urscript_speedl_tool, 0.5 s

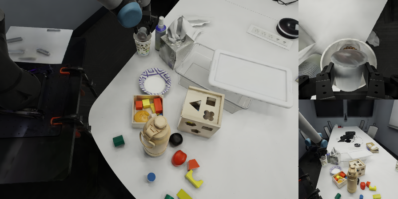R -34 651 680, 0 100 0, -99 0 10, 41. Camera 791, 0 89 45, 100 0 0

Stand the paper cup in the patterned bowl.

speedl(in_tool([0.021, 0.000, -0.034, -0.01, -0.36, 0.00]), a=5)
rq_move(17)
